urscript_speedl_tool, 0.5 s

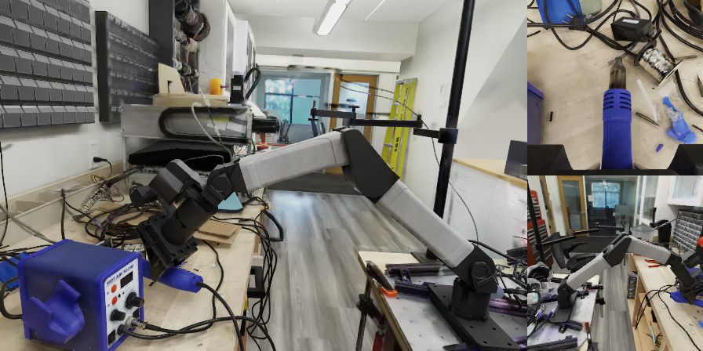R -186 338 608, -62 72 30, 44 0 90, 34. Camera 383, 1 20 98, 100 -5 0

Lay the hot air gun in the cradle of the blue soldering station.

speedl(in_tool([0.103, -0.032, -0.139, 0.15, 0.38, -0.13]), a=5)
rq_move(255)
